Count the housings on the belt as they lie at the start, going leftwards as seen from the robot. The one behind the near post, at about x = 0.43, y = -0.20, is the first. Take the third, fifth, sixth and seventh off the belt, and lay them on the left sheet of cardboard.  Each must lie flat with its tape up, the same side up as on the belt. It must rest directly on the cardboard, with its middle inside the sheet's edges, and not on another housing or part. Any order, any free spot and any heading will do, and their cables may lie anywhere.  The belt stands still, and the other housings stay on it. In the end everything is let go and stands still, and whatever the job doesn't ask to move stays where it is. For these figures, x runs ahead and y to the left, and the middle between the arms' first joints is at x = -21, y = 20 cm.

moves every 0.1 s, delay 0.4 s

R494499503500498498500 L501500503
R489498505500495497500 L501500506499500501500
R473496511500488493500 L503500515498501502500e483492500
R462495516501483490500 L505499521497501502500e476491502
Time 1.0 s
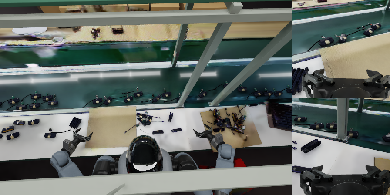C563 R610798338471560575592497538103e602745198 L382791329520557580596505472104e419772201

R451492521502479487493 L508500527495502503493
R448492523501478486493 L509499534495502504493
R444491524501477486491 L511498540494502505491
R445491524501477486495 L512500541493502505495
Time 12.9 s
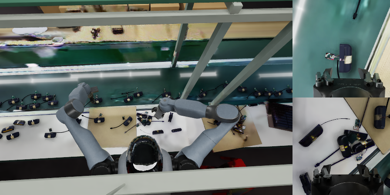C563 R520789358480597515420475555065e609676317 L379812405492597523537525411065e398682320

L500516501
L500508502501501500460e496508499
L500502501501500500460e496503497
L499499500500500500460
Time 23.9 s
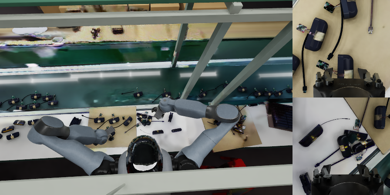C563 R520789358480597515420475555065e609676317 L427817325499595531564524427064e380666292

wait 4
L500494498
L501488497
L502473492
L501461488
L502455488
L502456488e521458450
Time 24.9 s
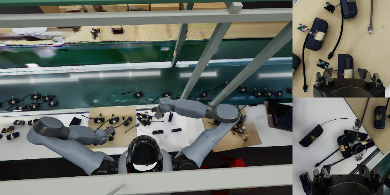C563 R520789358480597515420475555065e609676317 L427815324499595531564525428065e381664290

L501474493e512477468
L501491498
hold
hold
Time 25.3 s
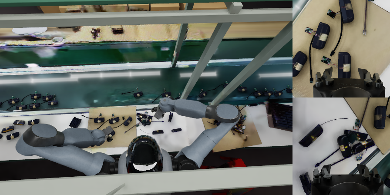C563 R520789358480597515420475555065e609676317 L427800320499595531564524427065e385650278

hold
hold
hold
hold
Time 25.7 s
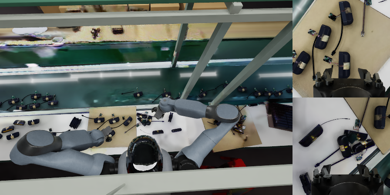C563 R520789358480597515420475555065e609676317 L427795319499595531564525427065e388645270

hold
hold
hold
hold
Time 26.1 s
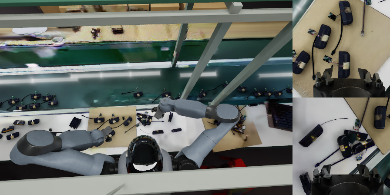C563 R520789358480597515420475555065e609676317 L427795319499595531564524427065e388645270

hold
hold
hold
hold
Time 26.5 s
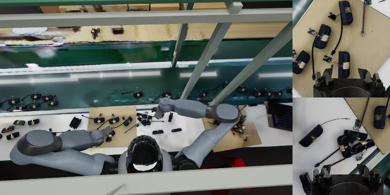C563 R520789358480597515420475555065e609676317 L427795319499595531564524427065e388645270

done
